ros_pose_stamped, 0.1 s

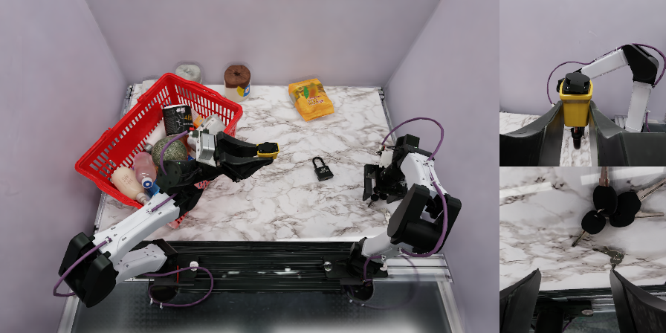R 220 -402 66, 9 -1 -100, -11 -99 0, 78. L 179 10 417, 11 -87 49, -99 -12 1, 24. Camera -151 56 973, 47 -2 -88, 0 -100 2
right_pose: {position: {x: 0.2198, y: -0.4025, z: 0.0658}, orientation: {x: 0.998, y: -0.054, z: 0.043, w: 0.001}}
right_gripper: {position: 0.0783}
left_pose: {position: {x: 0.1791, y: 0.0103, z: 0.4172}, orientation: {x: 0.382, y: -0.333, z: 0.642, w: 0.575}}
left_gripper: {position: 0.0245}

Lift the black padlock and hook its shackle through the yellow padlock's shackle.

right_pose: {position: {x: 0.2436, y: -0.3799, z: 0.0729}, orientation: {x: 0.998, y: -0.036, z: 0.046, w: 0.001}}
right_gripper: {position: 0.0800}
left_pose: {position: {x: 0.1791, y: 0.0102, z: 0.4174}, orientation: {x: 0.382, y: -0.333, z: 0.642, w: 0.575}}
left_gripper: {position: 0.0000}
